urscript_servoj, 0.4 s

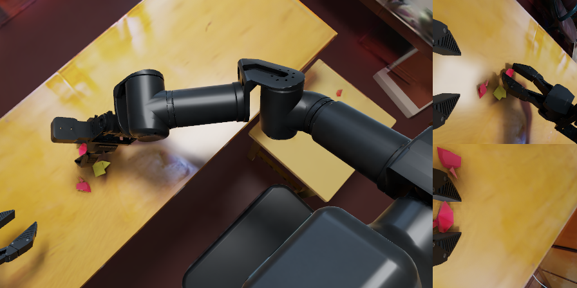R joints -62 -6 67 -64 -54 49 3, 582 157 28, 37 53 -76, 82 -58 -1, 46. L joints -30 56 -15 -79 13 18 -81, 505 344 113, 24 -66 -71, -94 -34 0, 56. Camera 198 21 904, 16 -16 -97, -69 -72 0
servoj([-1.0810, -0.0964, 1.1726, -1.1134, -0.9341, 0.8531, 0.0547]) # right
rq_move(147) # right
servoj([-0.5161, 0.9791, -0.2595, -1.3721, 0.2267, 0.3214, -1.4179]) # left
rq_move(122) # left

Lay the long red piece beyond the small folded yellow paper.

servoj([-1.0761, -0.0883, 1.1809, -1.0971, -0.9255, 0.8391, 0.0614]) # right
rq_move(179) # right
rq_move(119) # left
